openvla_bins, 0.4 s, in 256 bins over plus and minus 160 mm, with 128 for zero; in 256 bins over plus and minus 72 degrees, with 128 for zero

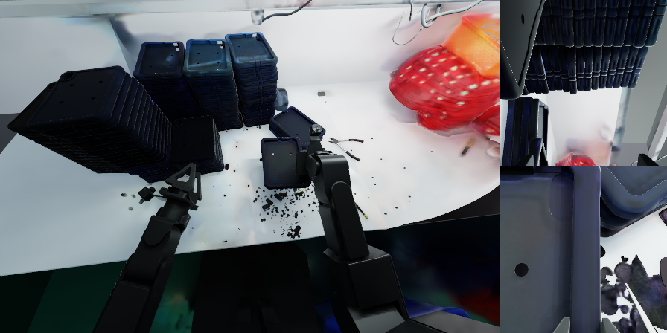R 183 -25 542, -2 -16 99, 100 -4 1, 14. L -155 15 439, 24 -84 50, 1 -51 -86, 49. Base. Camera 566, 0 -50 -86

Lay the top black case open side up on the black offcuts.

101 185 104 130 134 144 0 128 128 128 128 128 128 127 128 128 128
